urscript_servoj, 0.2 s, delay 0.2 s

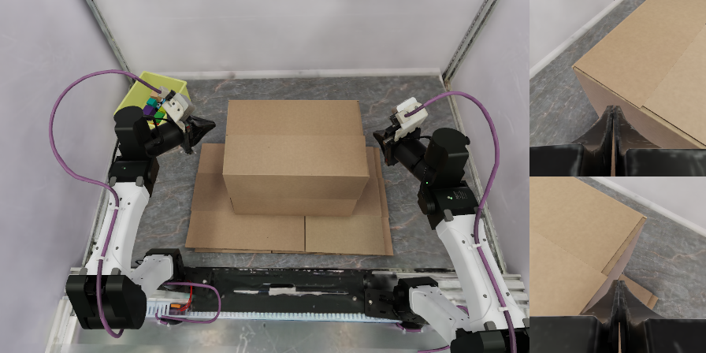R joints 11 57 53 -9 -23 -14, 328 -178 299, 80 56 -20, 59 -80 14, 0. L joints 7 57 50 -6 51 16, 317 216 299, 70 -70 -14, -71 -70 -10, 0. Camera -166 -6 977, 46 10 -88, 13 -99 -4
servoj([0.1950, 1.0026, 0.9308, -0.1495, -0.3938, -0.2363]) # right
rq_move(255) # right
servoj([0.1194, 0.9992, 0.8792, -0.0976, 0.8868, 0.2758]) # left
rq_move(255) # left

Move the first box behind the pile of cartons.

servoj([0.1101, 0.9864, 0.7055, 0.1726, -0.4331, -0.2398]) # right
servoj([0.0989, 0.8888, 0.6583, 0.1047, 0.6975, 0.2495]) # left
